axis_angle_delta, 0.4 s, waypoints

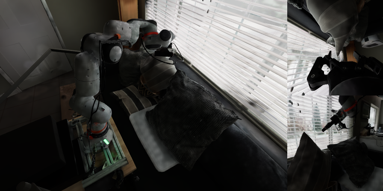R 699 343 690, 44 65 -63, -82 57 2, 88. Camera 38 -546 1257, 33 60 -73, 88 -48 0

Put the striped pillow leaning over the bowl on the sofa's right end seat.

position: 3.3 2.7 0.3; rotation: 0.43 -0.50 0.75 5.2
